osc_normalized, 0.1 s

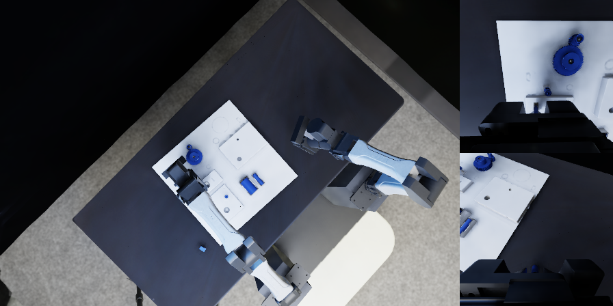R 302 -202 34, 52 19 -83, 34 -94 0, 36. L 463 187 42, 12 -1 -99, -12 -99 0, 8. Camera 402 99 1428, 5 -6 -100, -75 -66 0

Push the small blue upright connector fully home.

[0.000, 0.000, 0.000, 0.000, 0.000, 0.000, 0.02, 0.000, 0.000, 0.000, 0.000, 0.000, 0.000, 0.80]
